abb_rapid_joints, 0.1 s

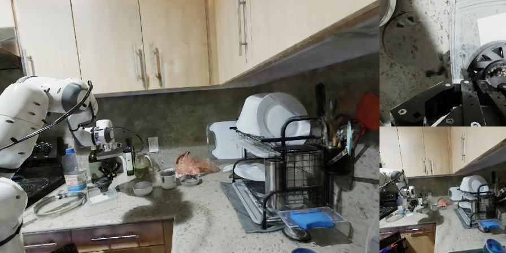R joints 19 28 28 -107 -17 131 -16, 447 450 88, 1 0 -100, -95 31 -1, 3. Camera 83 -651 481, 68 73 -11, 72 -69 -7
MoveAbsJ [19.3,27.7,28.3,-107.4,-17.3,130.6,-16.4], vmax, fine, tool0;
g_MoveTo 3.5;

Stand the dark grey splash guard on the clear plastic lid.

MoveAbsJ [18.7,26.1,29.4,-109.7,-16.4,131.2,-18.2], vmax, fine, tool0;
g_MoveTo 0.4;
